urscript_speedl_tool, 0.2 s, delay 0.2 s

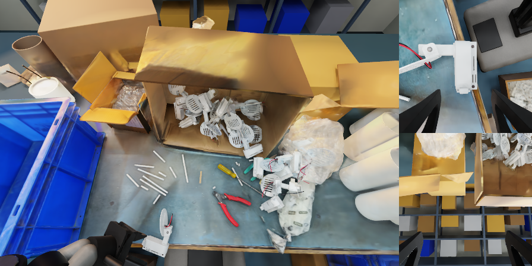R 300 166 38, 2 62 78, -100 0 3, 89. L -160 520 -42, 45 89 0, -31 15 -94, 54. Camera 590, 0 86 50, 100 0 0

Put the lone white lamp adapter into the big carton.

speedl(in_tool([0.000, 0.000, 0.000, 0.00, 0.00, 0.00]), a=5) # right
rq_move(3) # right
speedl(in_tool([0.006, 0.001, 0.109, 0.01, 0.01, -0.05]), a=5) # left
rq_move(99) # left
